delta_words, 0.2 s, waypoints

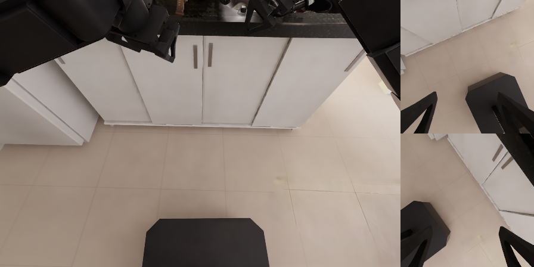R 133 229 437, -38 88 29, 60 -1 80, 84. L -97 241 342, 15 93 34, 91 0 -41, 81. Base. Camera 546, 0 86 50, 100 0 0

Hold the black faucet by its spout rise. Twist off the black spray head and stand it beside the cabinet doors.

R right 0 close 1 L right 0 close 1 B509497500
